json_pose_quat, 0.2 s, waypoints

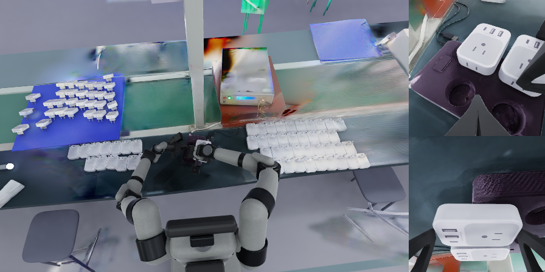R 493 -15 71, 34 -11 -93, 31 95 0, 89. L 554 63 64, 19 -84 -50, -98 -22 0, 0. Camera -138 -11 1255, 54 -2 -84, -7 -100 -2
{"right": {"position": [0.493, -0.015, 0.071], "rotation": [0.179, 0.155, 0.971, -0.026], "gripper": 0.089}, "left": {"position": [0.554, 0.063, 0.064], "rotation": [0.312, 0.676, -0.541, 0.390], "gripper": 0.000}}

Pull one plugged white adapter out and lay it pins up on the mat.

{"right": {"position": [0.496, -0.015, 0.067], "rotation": [0.181, 0.159, 0.970, -0.024], "gripper": 0.090}, "left": {"position": [0.554, 0.063, 0.062], "rotation": [0.316, 0.674, -0.542, 0.389]}}
